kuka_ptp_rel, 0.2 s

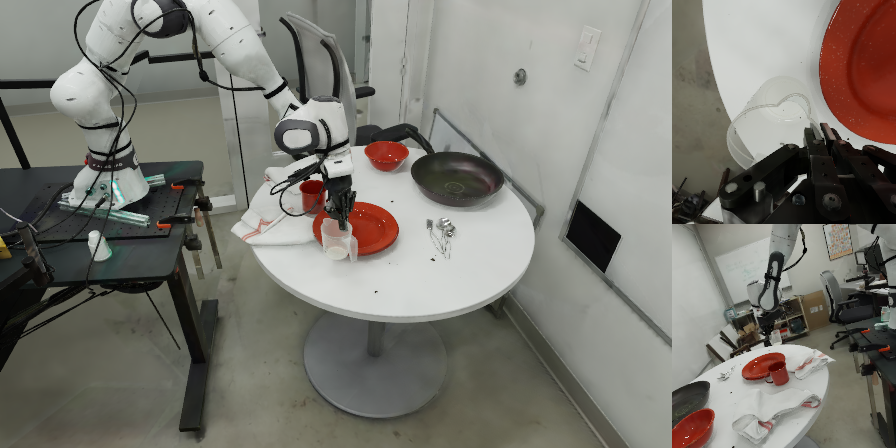R joints -9 39 -10 -106 -12 156 31, 644 -237 131, 12 -22 -97, 61 78 -11, 5. Camera 544 -1257 911, 6 80 -60, 100 -7 0

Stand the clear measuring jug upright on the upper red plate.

PTP_REL {A1 2.62, A2 0.16, A3 0.18, A4 1.23, A5 0.20, A6 -1.68, A7 2.39}
GRIP(0.2)
